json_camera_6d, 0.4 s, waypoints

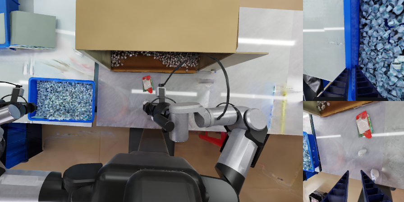R -9 23 754, -36 -23 90, 92 6 39, 27. L -716 21 862, -29 -21 93, 95 4 30, 13. Camera 936, 0 3 -100
{"right": {"position": [-0.009, 0.023, 0.754], "rotation": [0.140, -0.972, -0.190, 0.921, 0.058, 0.386], "gripper": 0.027}, "left": {"position": [-0.716, 0.021, 0.862], "rotation": [0.098, -0.977, -0.191, 0.952, 0.036, 0.303], "gripper": 0.013}}

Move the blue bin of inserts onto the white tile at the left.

{"right": {"position": [-0.009, 0.023, 0.754], "rotation": [0.139, -0.972, -0.188, 0.923, 0.058, 0.381], "gripper": 0.028}, "left": {"position": [-0.745, 0.022, 0.858], "rotation": [0.116, -0.974, -0.195, 0.931, 0.039, 0.362], "gripper": 0.000}}
